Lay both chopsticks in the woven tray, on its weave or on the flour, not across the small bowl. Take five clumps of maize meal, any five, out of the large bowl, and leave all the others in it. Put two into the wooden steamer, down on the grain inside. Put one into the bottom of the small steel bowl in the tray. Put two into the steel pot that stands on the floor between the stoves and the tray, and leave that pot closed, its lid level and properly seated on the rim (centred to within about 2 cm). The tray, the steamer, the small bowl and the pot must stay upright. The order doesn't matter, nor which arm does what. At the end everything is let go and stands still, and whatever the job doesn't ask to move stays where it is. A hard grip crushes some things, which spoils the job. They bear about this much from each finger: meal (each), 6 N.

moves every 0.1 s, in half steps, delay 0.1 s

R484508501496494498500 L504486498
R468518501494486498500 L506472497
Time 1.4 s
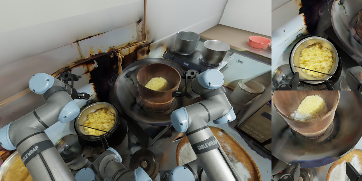C546 R565638376500588548600500500088 L411634374498587550600504498087

R433536504487472493500 L513448493
R405552506481460490500 L517428491
R369572507473444486500 L517426491
R341586509469434483500 L517430491
R321596509465426481500 L513448493
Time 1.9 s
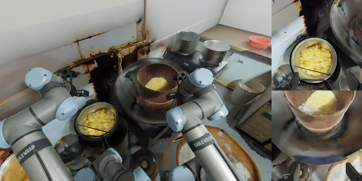C546 R552645377496592540598496518088 L413625373498587550600504498087

R309602508461420481500 L508466497
R303604507461420481500 L504482498
R301604509463422481500 L502490500
R301606507467426481500 L500496500
R301606507469430483500
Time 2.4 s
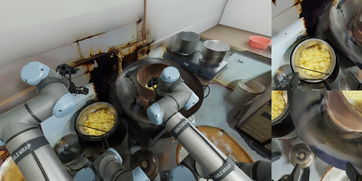C546 R523660379494598519582494557088 L414621373498587550600504498087

R301608507473436486460
R301608507477442488460
R301610507481450488460
R301610507485454491490
R301612507489462493460
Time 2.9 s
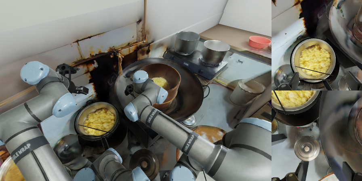C546 R494677380498600505561497580062 L414621373498587550600504498087

R301612505492468495464
R301614505494472498479
R301614505496476498479
R301614505498478498484
R301614505498480500495
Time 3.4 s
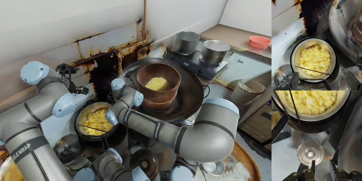C546 R461695381500600501546499589026 L414621373498587550600504498087

R301614505498480500500
R301614505498480500500
R301614505498480500500
R301616505500480500500
R301616505500480500500
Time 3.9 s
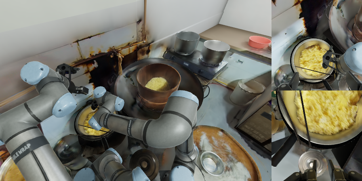C546 R432712382500600500537500593026 L414621373498587550600504498087

R301616505500480500500
R309612504500482500500
R319606505500482500500
R345600503500486500500
R369594505500488500500
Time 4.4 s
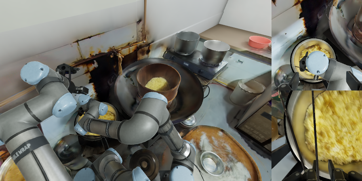C546 R406727383500600500529500596026 L414621373498587550600504498087

R403584504500492500500
R429578504
R456556502
R474538502
R486522501
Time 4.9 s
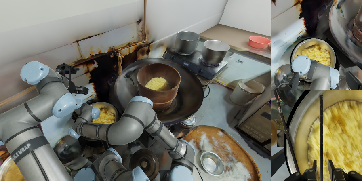C546 R394738384500600500526500597026 L414621373498587550600504498087

R492510499
R496504500
hold
hold
R502496500
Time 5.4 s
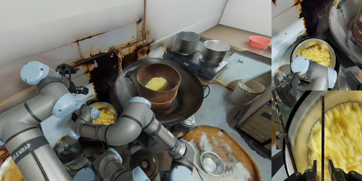C546 R393740384500600500525500597026 L414621373498587550600504498087

R502496500
R502496500
R502496500
R502496500
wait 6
R500514502
R500526504
R499538506
R501548506
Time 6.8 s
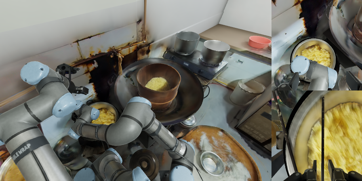C546 R393740384499600500525500597026 L414621373498587550600504498087

R502546504
R502542504
R502538502
R502534500
R502526500
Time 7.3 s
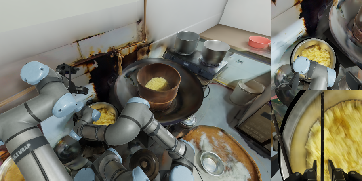C546 R393746385499600500525500597026 L414621373498587550600504498087

R502520500
R500514500498498498474
R500510500498498498474
R500508500498500498474
hold
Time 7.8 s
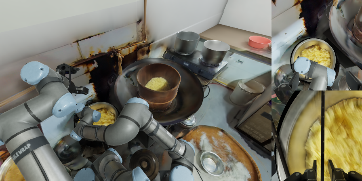C546 R393748385500600500525500597017 L414621373498587550600504498087

R500500500500500500483
R500498500500500500493
R500498500500500500493
R500498500500500500493
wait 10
R500480500
R500462500
R502426500
R502398500
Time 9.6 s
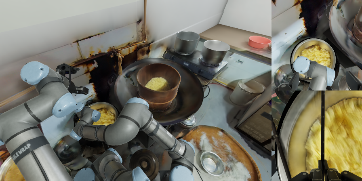C546 R394746385501600500525500597007 L414621373498587550600504498087

R516390495
R531390491
R564412481500502502493
R593434472500504500493
R634458459498506500493
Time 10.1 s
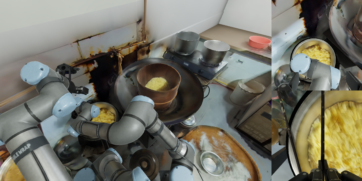C546 R400730383500600500525500597007 L414621373498587550600504498087

R663472452498508500493
R689482444498508500493
R704486439498508502493
R714490436498510502493
R718490432496510502493
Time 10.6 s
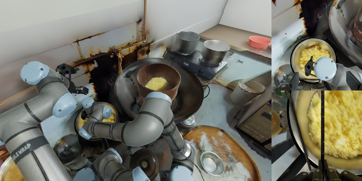C546 R424727375500600499529501596007 L414621373498587550600504498087

R720492432496510500493
R723492431496510500493
R722496433496510500493
R722498433496510500493
R722504433496512502493
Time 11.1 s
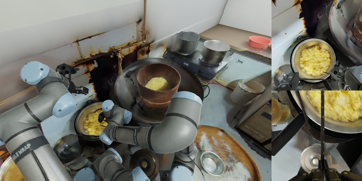C546 R458725365500600497534503594007 L414621373498587550600504498087

R722510435496514502493
R722518435496516502493
R722524436496518502493
R720532438496520502493
R720540438496522504493
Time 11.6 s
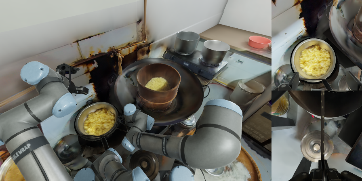C546 R491727356499600494541506591007 L414621373498587550600504498087

R718548440496526504493
R716554440496528504493
R716560442494530503493
R714562442494530503493
R714566442494530503493
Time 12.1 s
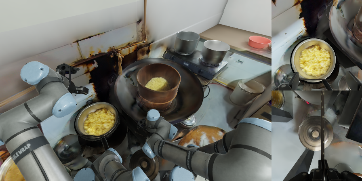C546 R527735347496600492555509583007 L414621373498587550600504498087

R714566442494530503493
R712568442496532504493
R712570442496532504493
R708578443496536502493
R706586443496538502493
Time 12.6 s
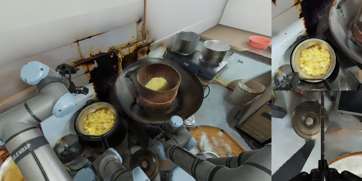C546 R559746339493599491568512572007 L414621373498587550600504498087

R702598443498540500493
R698606442500542498493
R691620444500546496493
R685630445502548494493
R677642447505552490493
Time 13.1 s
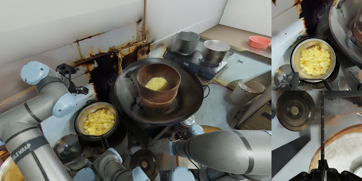C546 R586760332491599492581512557007 L414621373498587550600504498087

R673650450505554488493
R667658450507556487493
R663662452507556487493
R648666454507554489493
R636666457507550489493
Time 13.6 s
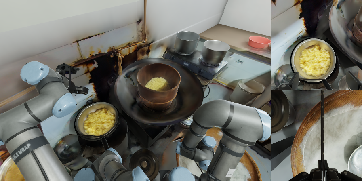C546 R611782326496600497595505532007 L414621373498587550600504498087

R605674465505540490493
R579680473503530492493
R550670480502518496493
R527658486500510498493
R513628491
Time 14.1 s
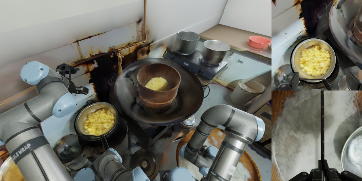C546 R625807322500600500599500515007 L414621373498587550600504498087

R505602492
R501576494
R500560496
R500540496
R500526498
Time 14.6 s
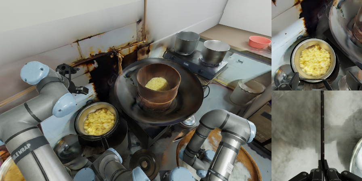C546 R626820322500600500599500515007 L414621373498587550600504498087

R500516498
R500510498
R500506498
R500504498
hold
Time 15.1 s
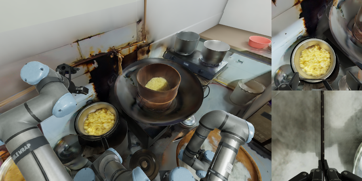C546 R626822322500600500599500515007 L414621373498587550600504498087

hold
hold
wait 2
R500498500500500500519
R500498500500500500519
R500498500500500500519
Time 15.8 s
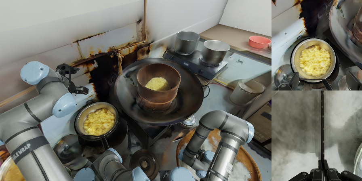C546 R626823322500600500599500515007 L414621373498587550600504498087

R500498500500500500519
R500480500500500500514
R500460500
R498424502
R496392502
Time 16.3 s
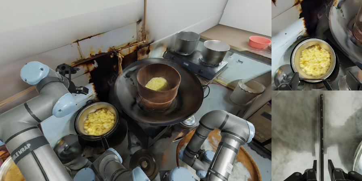C546 R626820321500600500599500515026 L414621373498587550600504498087

R479370506
R463356511500498502500
R428354522498494502500
R399356530496490504500
R370356539496488506500
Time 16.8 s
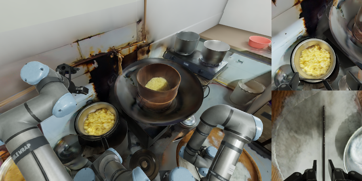C546 R620799323499600499599501516026 L414621373498587550600504498087

R352358544494486505500
R342356545494484505500
R336356546494484505500
R330358546494484505500
R328360544494484505500
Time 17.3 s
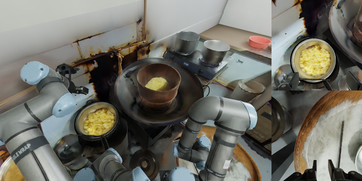C546 R598777331497600496597504523026 L414621373498587550600504498087

R322366543494484505500
R318372543494482505500
R312380542496482506500
R308388544496482506500
R302396543498482504500
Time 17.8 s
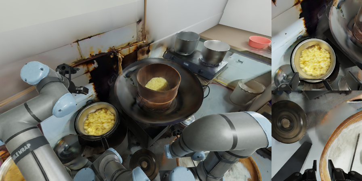C546 R571758338494600492594508532026 L414621373498587550600504498087

R297402545498482504500
R292412543500482504500
R288418542500482502500
R284426542502482502500
R282432542502482502500
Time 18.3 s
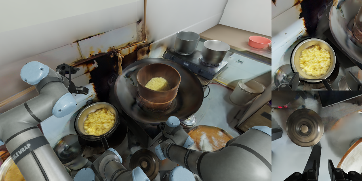C546 R540745345494599491591509541026 L414621373498587550600504498087

R280434542502482502500
R280436542502482502500
R280438542502482502500
R280440542502482500500
R280442544504480500500
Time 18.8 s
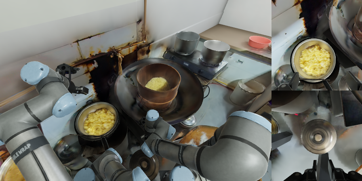C546 R508735352493599492587510549026 L414621373498587550600504498087

R280442544504480500500
R278448541504476500500
R276454539504472500500
R274466537504464500500
R272474535504456500500
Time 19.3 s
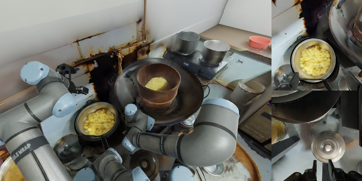C546 R475727359494600493580509559026 L414621373498587550600504498087

R273488531506446499500
R271498527506438499500
R271512523508430499500
R271524521508422499500
R274532517508416497500
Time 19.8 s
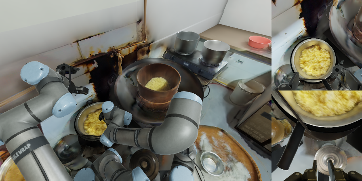C546 R438726364497600495555506584026 L414621373498587550600504498087

R274538517508414497500
R290538514508418497500
R306538512508424497500
R343542509506438497500
R371546507506450499500
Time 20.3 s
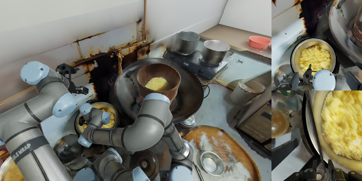C546 R410731366499600498520502598026 L414621373498587550600504498087

R407554504504468498500
R433558504502480498500
R458546502500490500500
R474534500
R486520499
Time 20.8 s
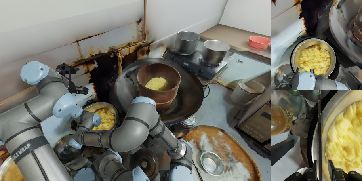C546 R399738367500600500507500600026 L414621373498587550600504498087

R490512497
R494506498
R496504498
R496502498
hold
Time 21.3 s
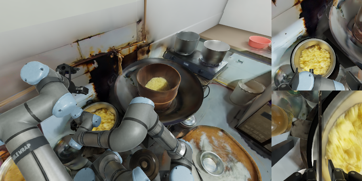C546 R398739367500600500506500600026 L414621373498587550600504498087

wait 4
R502516500
R502530498500498500500
R502538498
R504542498
R504540498
R502536498
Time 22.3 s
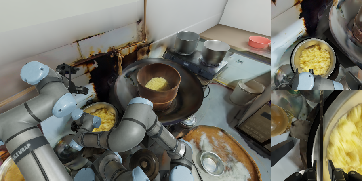C546 R398744367500600500505500600026 L414621373498587550600504498087

R502528498
R502518498
R502512498
R502506500
R502504500
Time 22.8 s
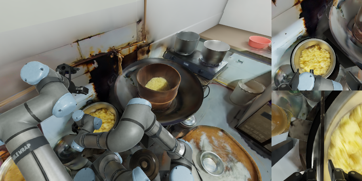C546 R398747367500600500505500600026 L414621373498587550600504498087

hold
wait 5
R502502500500500498474
R502502500500500498474
R502502500500500498474
hold
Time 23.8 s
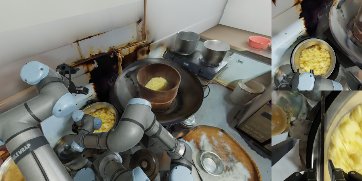C546 R398747367500600499505501600012 L414621373498587550600504498087

R500498500500500500483
R498496500502500500493
R498496500502500500493
R498496500502500500493
hold
hold
